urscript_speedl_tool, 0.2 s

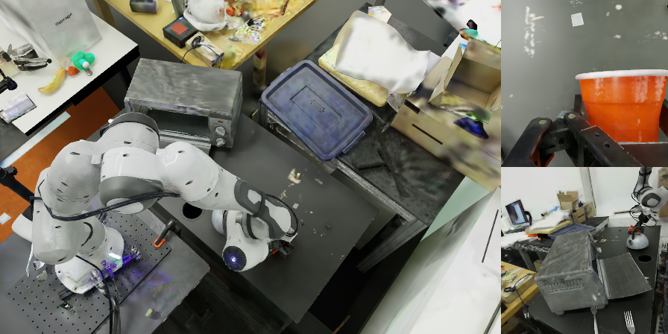R 103 1263 386, 42 79 44, 71 1 -70, 68. Camera 1299, 0 89 45, 100 0 0

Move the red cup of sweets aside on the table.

speedl(in_tool([0.027, 0.000, -0.005, -0.02, 0.45, -0.01]), a=5)
rq_move(62)
